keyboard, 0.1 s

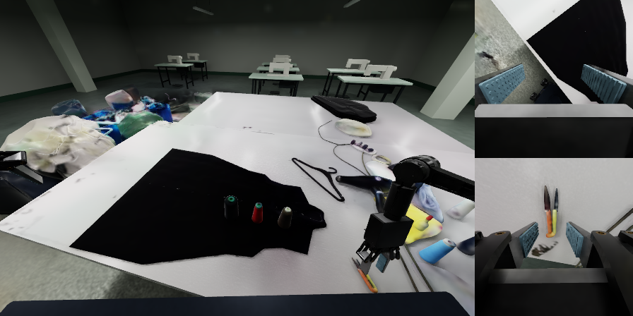R 444 604 212, 2 96 -28, 100 1 9, 47. L -497 275 242, 2 96 29, 76 -20 62, 84. Base. Camera 667, 0 59 81, 100 0 0

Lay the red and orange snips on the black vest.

R> f10 s5 x1
